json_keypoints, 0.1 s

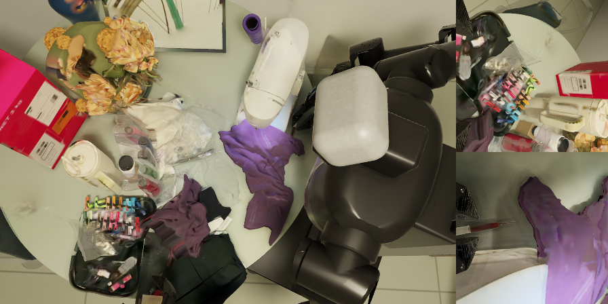R 166 -241 20, 27 60 -76, 96 -6 29, 19. L 376 453 249, 76 -29 -58, -36 -93 -1, 92. Camera 192 287 1258, 12 -26 -96, -90 -43 0
{"right": {"points": [134.5, -312.3, 110.5, 147.6, -239.7, 13.9, 185.3, -241.9, 25.3]}, "left": {"points": [284.5, 487.2, 318.5, 355.4, 400.2, 248.0, 396.1, 504.9, 249.2]}}

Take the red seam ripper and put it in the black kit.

{"right": {"points": [135.8, -310.8, 107.5, 149.0, -238.1, 10.8, 187.2, -240.6, 22.4]}}
